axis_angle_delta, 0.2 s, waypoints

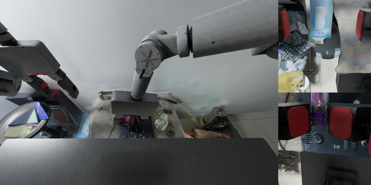R 333 55 76, -1 18 -98, 3 -98 -18, 2. L 457 421 198, -1 -2 -100, 0 -100 2, 106. Base. Head 0 52. Camera 139 -1 638, 61 -1 -79, -1 -100 1

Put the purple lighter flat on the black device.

right position: 0.0 -0.2 -0.9; gripper: 0.0
left rotation: 0.13 0.69 -0.71 0.2
base: 0.0 0.0 0.0
head: 0.0 -0.1
